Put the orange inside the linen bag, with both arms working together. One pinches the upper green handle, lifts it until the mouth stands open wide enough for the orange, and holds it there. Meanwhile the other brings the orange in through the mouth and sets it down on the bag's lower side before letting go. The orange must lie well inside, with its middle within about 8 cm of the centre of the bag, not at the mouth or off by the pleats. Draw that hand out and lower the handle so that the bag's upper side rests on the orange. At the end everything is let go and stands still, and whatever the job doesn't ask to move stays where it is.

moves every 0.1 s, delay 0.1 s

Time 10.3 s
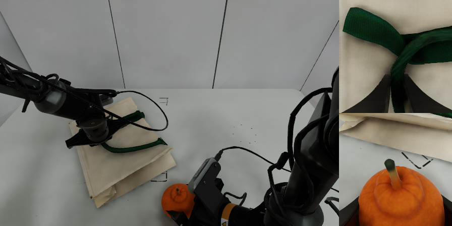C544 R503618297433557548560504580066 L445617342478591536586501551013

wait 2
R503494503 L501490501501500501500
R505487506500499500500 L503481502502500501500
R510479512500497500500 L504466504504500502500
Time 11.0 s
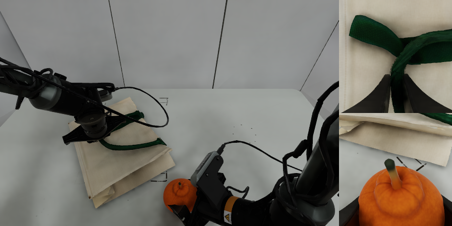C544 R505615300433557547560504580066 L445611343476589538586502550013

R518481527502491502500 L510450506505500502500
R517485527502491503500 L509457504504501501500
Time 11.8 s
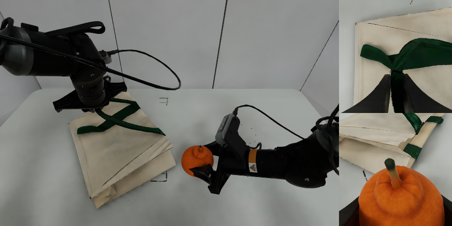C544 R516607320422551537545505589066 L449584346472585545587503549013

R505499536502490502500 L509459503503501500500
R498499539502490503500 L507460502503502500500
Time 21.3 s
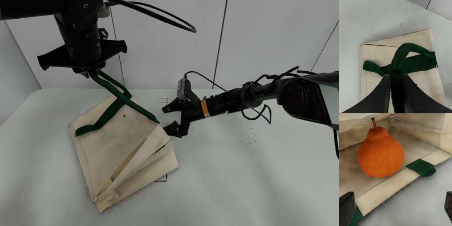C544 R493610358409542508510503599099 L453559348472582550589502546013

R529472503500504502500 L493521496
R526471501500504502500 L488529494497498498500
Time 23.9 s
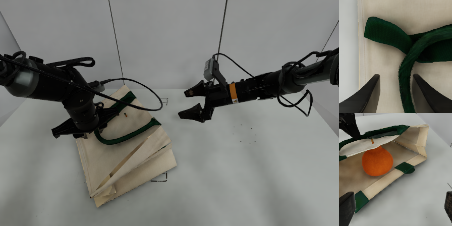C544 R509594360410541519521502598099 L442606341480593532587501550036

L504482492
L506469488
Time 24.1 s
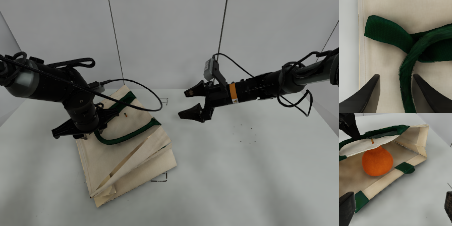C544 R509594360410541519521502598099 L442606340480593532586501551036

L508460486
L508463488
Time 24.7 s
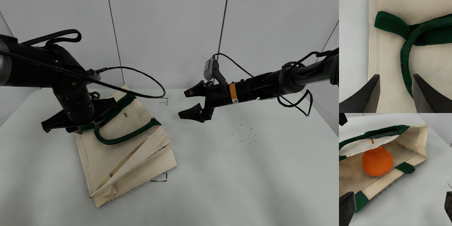C544 R509594360410541519521502598099 L444594335480593531585501552036

L506478496
L505481497
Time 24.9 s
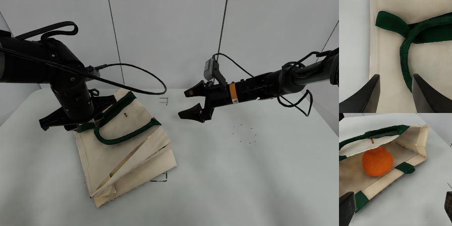C544 R509594360410541519521502598099 L445591334480593530585501552036

L505482498
L504483498
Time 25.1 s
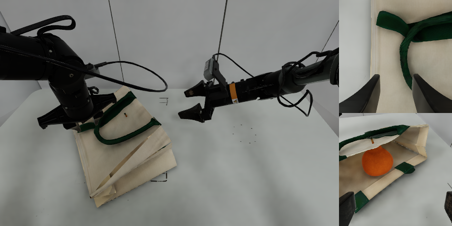C544 R509594360410541519521502598099 L446589334480593530585502552036

L504483498
L505483498
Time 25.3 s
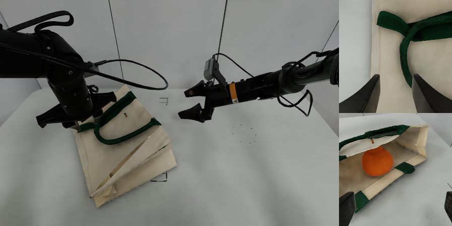C544 R509594360410541519521502598099 L446588333480593530585502552036

L504486499
L504489500
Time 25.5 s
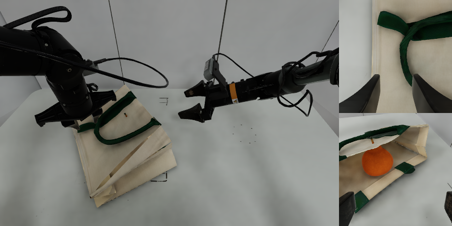C544 R509594360410541519521502598099 L446586333480593530585502552036

L503491500
L503491500
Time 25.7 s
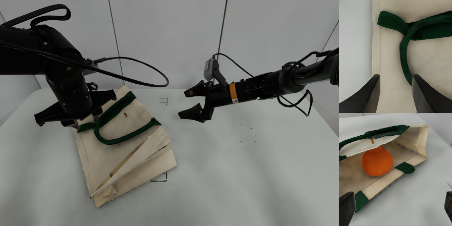C544 R509594360410541519521502598099 L446586333480593530585502552036

L503491500
L503491500
L502493501
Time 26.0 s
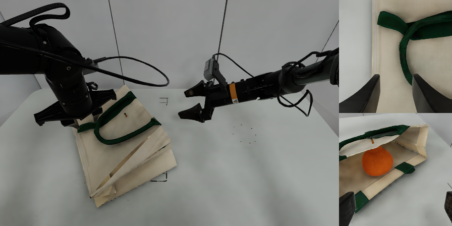C544 R509594360410541519521502598099 L446586333480593531585502552036

L501496501
L501498500
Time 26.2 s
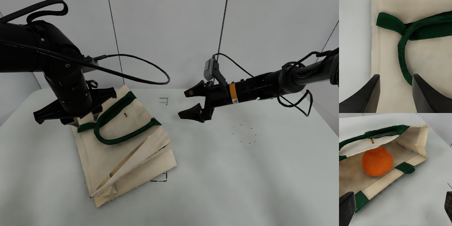C544 R509594360410541519521502598099 L447584333480593531586501551036

hold
hold
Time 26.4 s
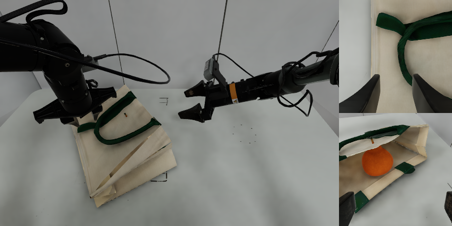C544 R509594360410541519521502598099 L447584333480593532586501551036

hold
hold
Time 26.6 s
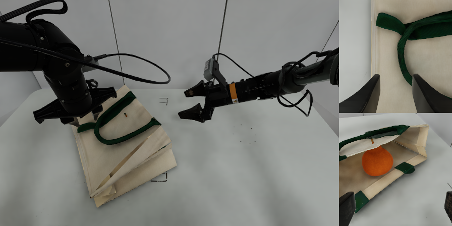C544 R509594360410541519521502598099 L447584333480593532586501551036

hold
hold
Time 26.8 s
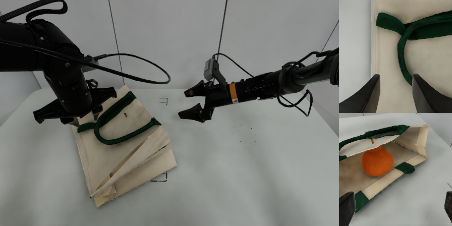C544 R509594360410541519521502598099 L447584333480593532586501551036

hold
hold
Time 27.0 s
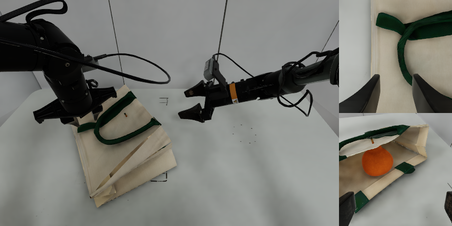C544 R509594360410541519521502598099 L447584333480593532586501551036

hold
hold
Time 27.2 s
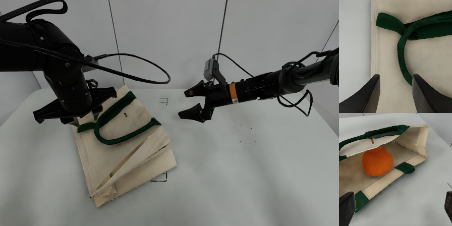C544 R509594360410541519521502598099 L447584333480593532586501551036

hold
hold
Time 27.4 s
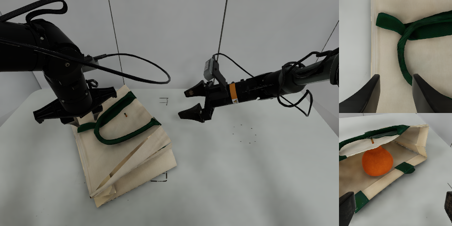C544 R509594360410541519521502598099 L447584333480593532586501551036

hold
hold
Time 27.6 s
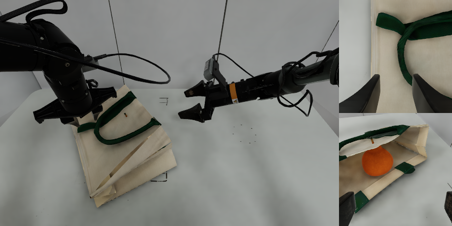C544 R509594360410541519521502598099 L447584333480593532586501551036

done
